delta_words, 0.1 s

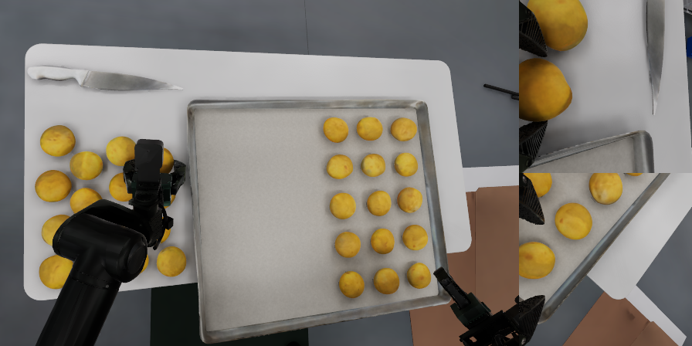R 659 733 -168, 34 87 36, 72 0 -69, 82. L -59 845 126, 1 83 56, 100 0 -2, 74. Camera 857, 22 97 12, 97 -23 0

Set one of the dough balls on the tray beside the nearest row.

R right 0 tipaway 0 open 1 L right 1 down 2 near 1 tipaway 0 close 5
